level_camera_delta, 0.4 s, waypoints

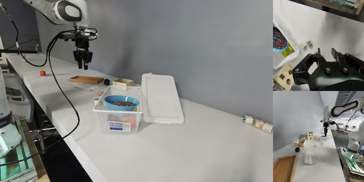R -308 138 792, -1 100 -7, -86 3 50, 44. Camera 353, 2 32 95, 100 -5 0

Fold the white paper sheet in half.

R496578655507475501499
